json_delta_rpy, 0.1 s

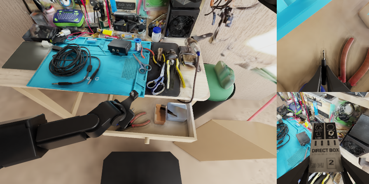R 661 -126 301, 68 47 -56, 58 -81 2, 53. L 413 70 -62, 32 -28 -90, -68 -73 -1, 9. Base. Camera 220 24 464, 50 0 -87, 0 -100 0

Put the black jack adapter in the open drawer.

{"right": {"position": {"x": -6.5, "y": 7.3, "z": -5.8}, "rotation": {"roll": 0.0, "pitch": 0.1, "yaw": 2.9}, "grip": 0.13}, "left": {"position": {"x": -2.4, "y": -2.4, "z": -2.0}, "rotation": {"roll": -0.2, "pitch": 0.3, "yaw": -0.1}, "grip": 0.20}}
